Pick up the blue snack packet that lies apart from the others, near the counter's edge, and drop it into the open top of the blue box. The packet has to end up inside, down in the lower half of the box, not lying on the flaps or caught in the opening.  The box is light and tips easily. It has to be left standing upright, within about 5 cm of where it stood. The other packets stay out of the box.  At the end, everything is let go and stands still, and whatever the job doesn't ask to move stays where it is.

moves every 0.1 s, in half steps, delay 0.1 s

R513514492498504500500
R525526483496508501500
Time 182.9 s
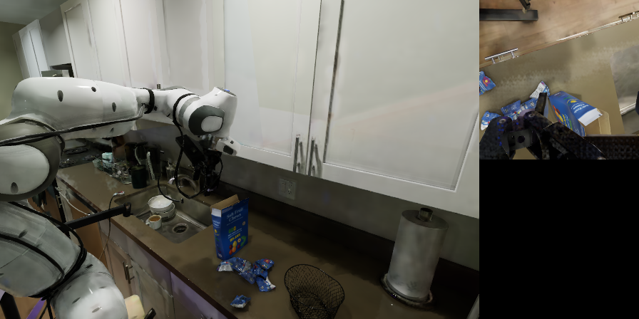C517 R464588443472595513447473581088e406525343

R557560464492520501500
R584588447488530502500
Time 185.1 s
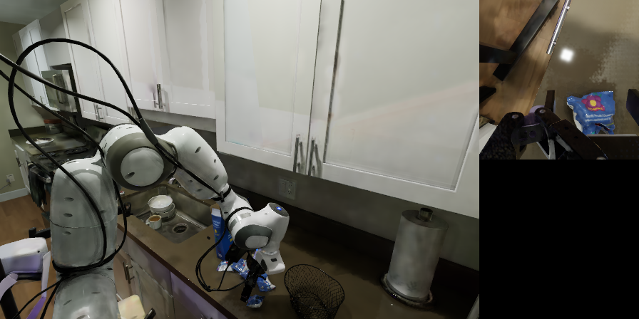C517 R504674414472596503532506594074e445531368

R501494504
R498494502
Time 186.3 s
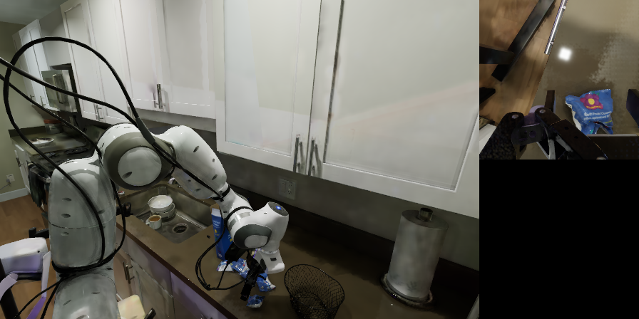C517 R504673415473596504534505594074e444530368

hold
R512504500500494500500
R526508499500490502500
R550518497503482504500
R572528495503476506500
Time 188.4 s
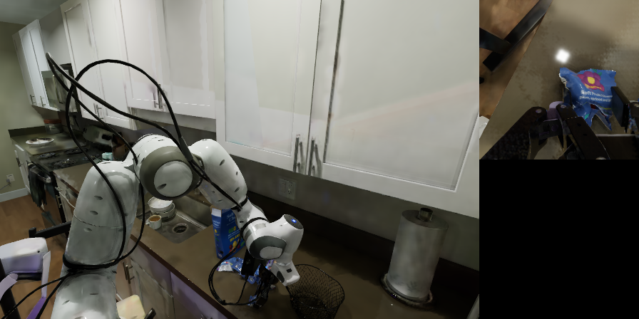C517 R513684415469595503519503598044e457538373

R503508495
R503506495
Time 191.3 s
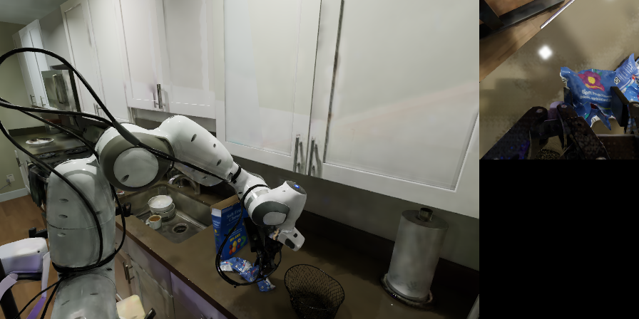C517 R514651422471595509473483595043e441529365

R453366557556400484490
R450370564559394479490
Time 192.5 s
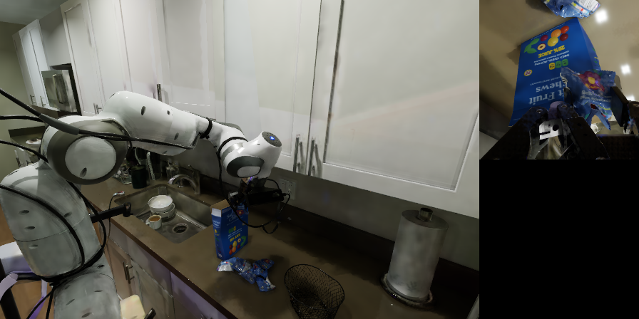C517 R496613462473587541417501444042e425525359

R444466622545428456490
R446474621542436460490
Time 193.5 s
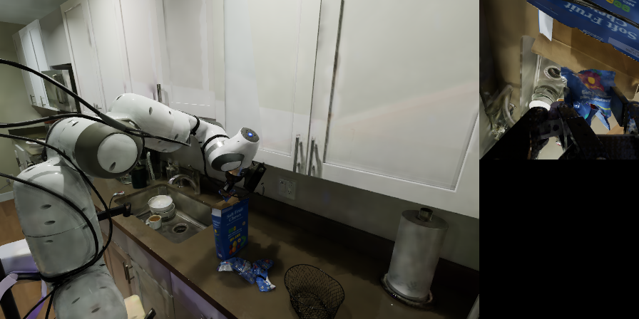C517 R485611486475583550456537418042e427526365

R491484520508498497490
R491484520508498497490
R491484520508498497490
R491484520508498497490
R491484520508498497490
R491484520508498497490
R491484520508498497490
R491484520508498497490
R491484520508498497490
R492494522510496496490
R492504524510496496490
R492518524510494496490
R492532524510492498490
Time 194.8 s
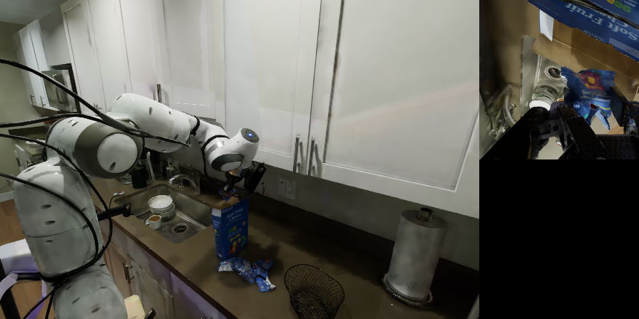C517 R486611487476582551457538418042e427526365

R490538522510492498490
R490544522508494501490
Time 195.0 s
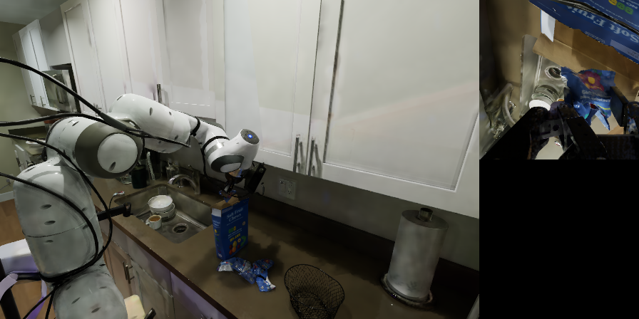C517 R485612487475582552458539418042e427526365

R500500500500500500490
R500500500
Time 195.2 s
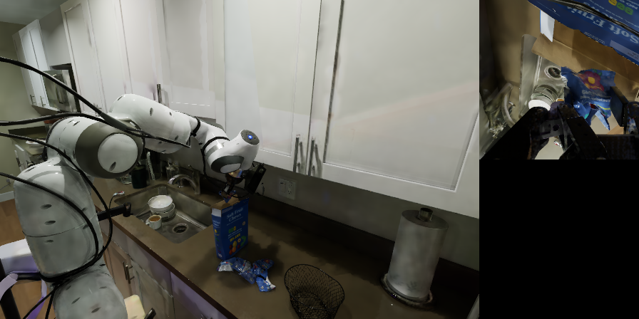C517 R485613487475582552459539418042e427526366

R502492500
R500486498
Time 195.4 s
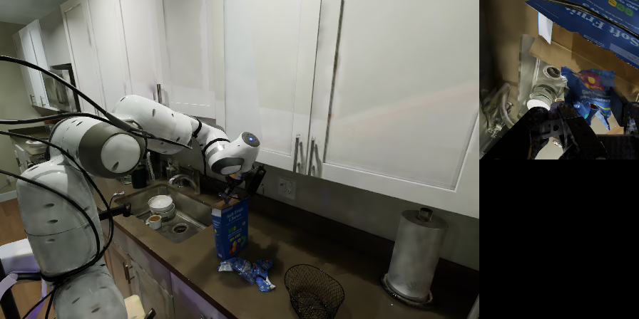C517 R485614487474582551459539418042e428526366

R499486496
R499486494
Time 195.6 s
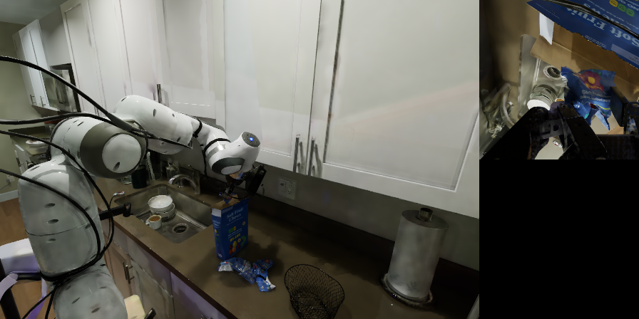C517 R486614487475582552459539418042e428526366

R497488494
R497490492
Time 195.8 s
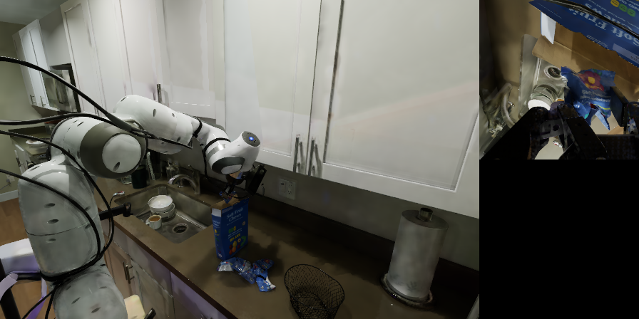C517 R486613487475582551459539418042e428526366

R497490494
R495490495
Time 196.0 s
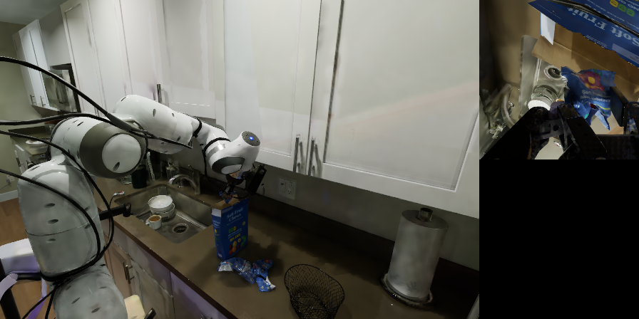C517 R486613487475582551458539418042e428526366

R495490495
R497492494
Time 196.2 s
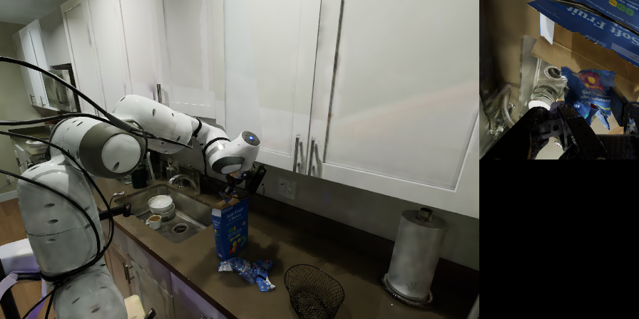C517 R486613487475582551458538418042e428526366

R497492496
R499494496
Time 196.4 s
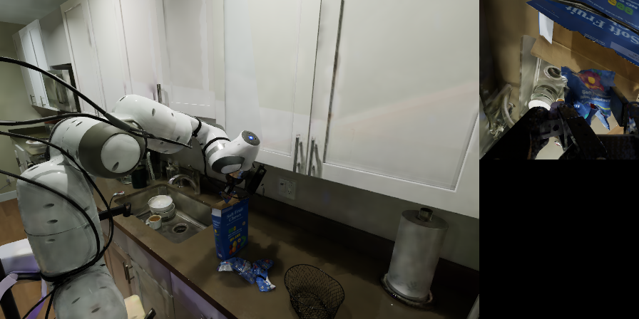C517 R485613487475582551457538418042e427526366

R500494498
R500494500
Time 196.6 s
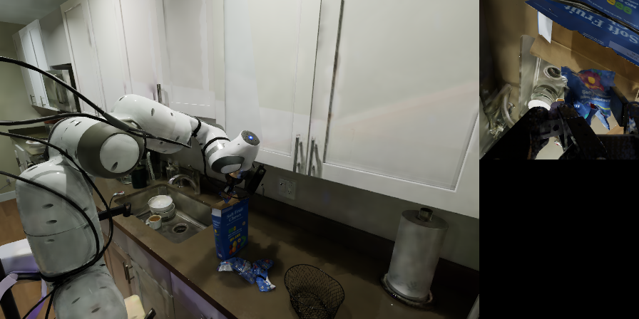C517 R485613487475582551457538418042e427526365

hold
R500508502
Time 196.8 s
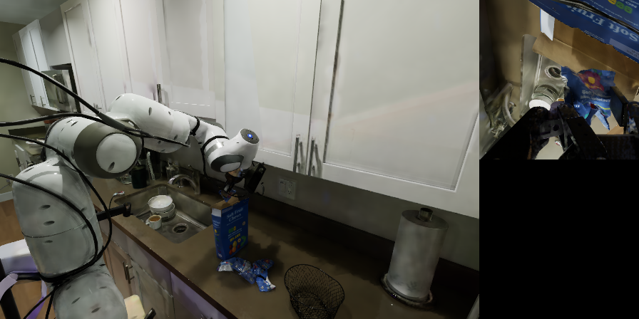C517 R485610486476582552458540418042e426526364

R500520502
R500524502
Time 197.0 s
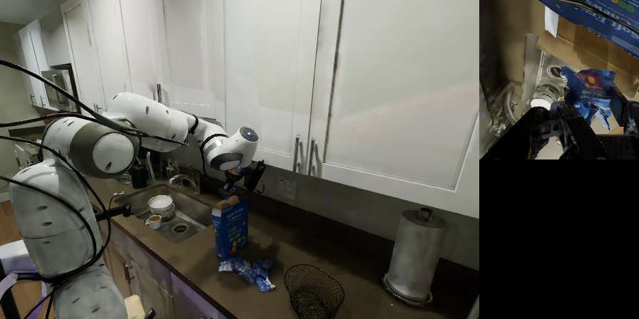C517 R485609486476582552458540418042e426525364

R501522504
R501516506
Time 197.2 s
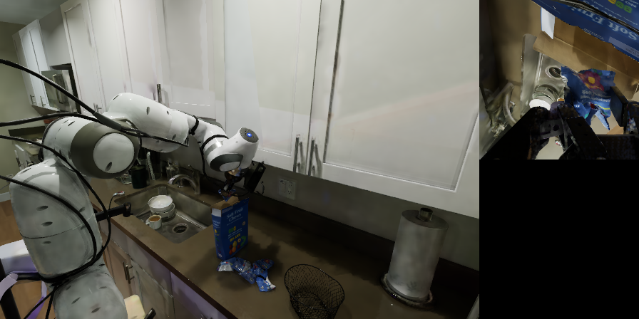C517 R485611486476582551458539418042e426526364

R503508506
R503500506
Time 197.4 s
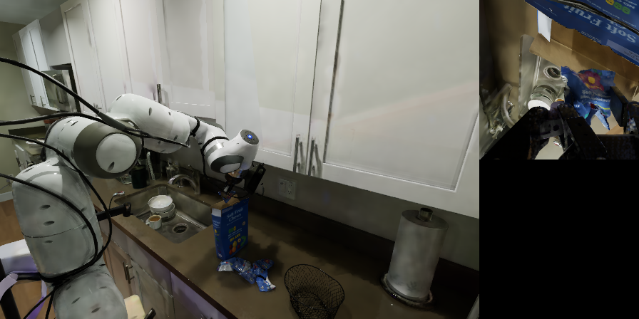C517 R485613486475582551458538418042e427526365

R503496506
R501494504
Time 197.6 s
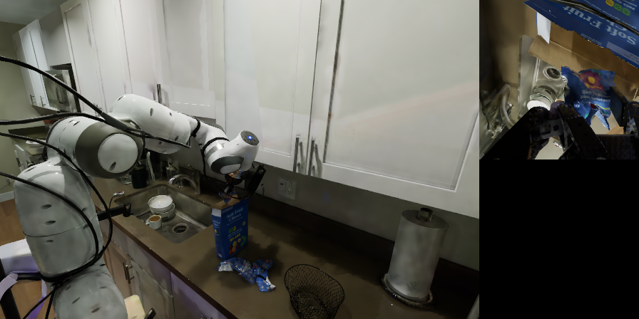C517 R485613486475582551458538418042e427526365

R501494504
R501494504
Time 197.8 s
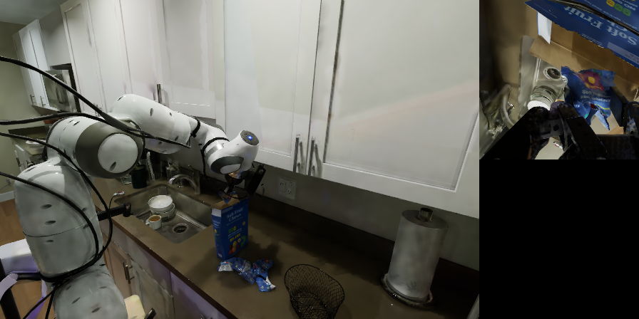C517 R485613486476582551458539418042e427526365

R500494502
R500494502
hold
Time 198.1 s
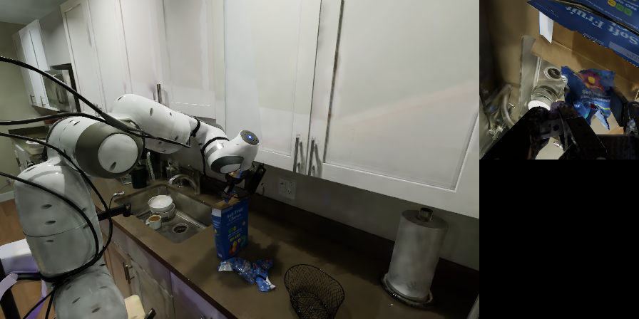C517 R486612487476582551458539418042e427526365

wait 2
R494504501506496499490
R490510502510494496490
R490524502513492494490
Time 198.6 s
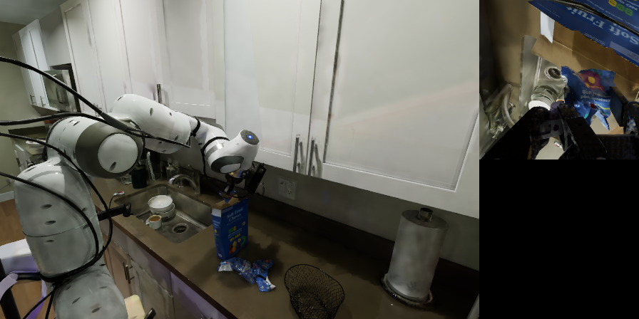C517 R486612487475582552459540418042e427526365

R490538500515492491490
R491542497509496494490
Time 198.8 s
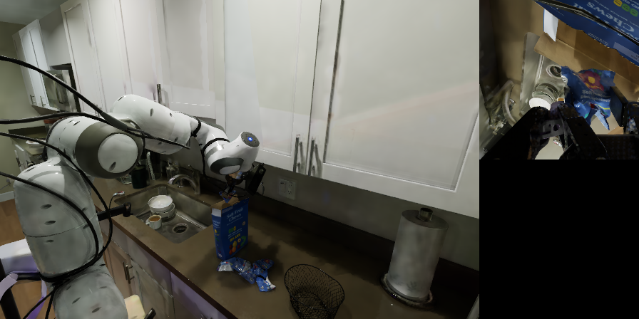C517 R485613488476580555462544419042e427526365

R493540493506498497490
R495528495
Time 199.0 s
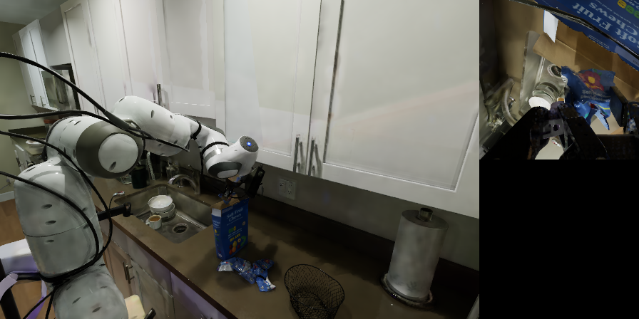C517 R485616487476580556463546419042e427526365

R495518497
R495510497
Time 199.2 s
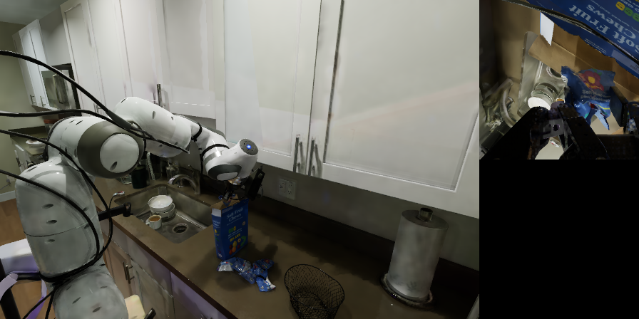C517 R485617487476579556464546419042e427526366

R495508497
R495508497
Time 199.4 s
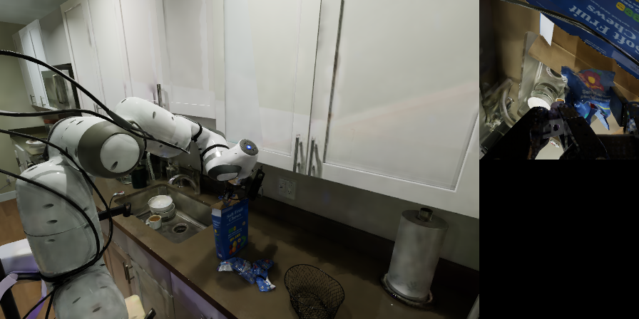C517 R485617487476579556464546419041e427526366

R495508495
R497506494
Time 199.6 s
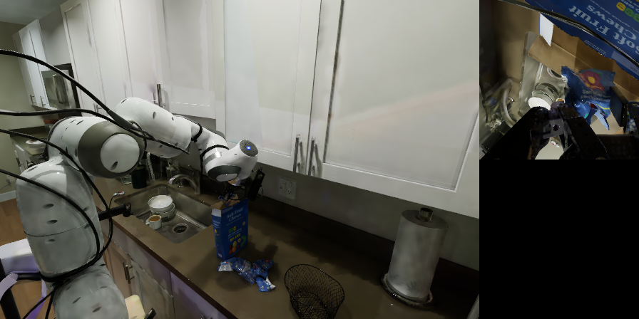C517 R485618487476579556464546419041e427526366

R497502496
hold
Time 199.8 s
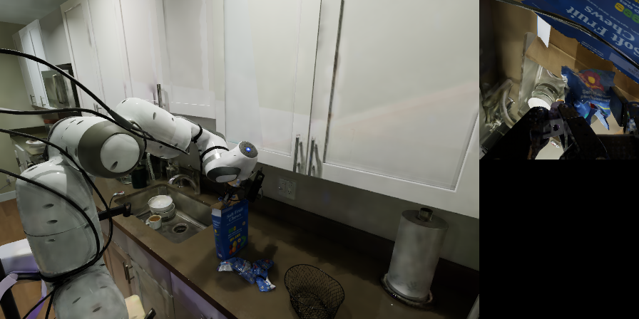C517 R485619487476579556463546419041e427526366

R498496498
R498496498
